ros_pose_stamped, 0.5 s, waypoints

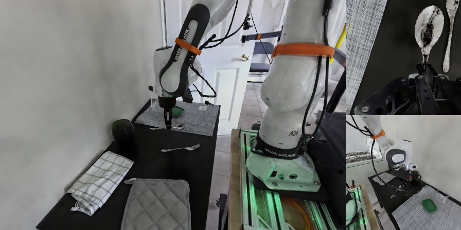R 406 -88 94, 1 0 -100, -33 94 -1, 6. Camera 176 502 556, 28 -80 -54, -95 -30 -4
pose: {position: {x: 0.4061, y: -0.0884, z: 0.0941}, orientation: {x: -0.170, y: 0.985, z: -0.003, w: 0.004}}
gripper: {position: 0.0064}

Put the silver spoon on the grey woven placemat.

pose: {position: {x: 0.4095, y: -0.2836, z: 0.1169}, orientation: {x: -0.086, y: 0.996, z: 0.003, w: -0.002}}
gripper: {position: 0.0003}
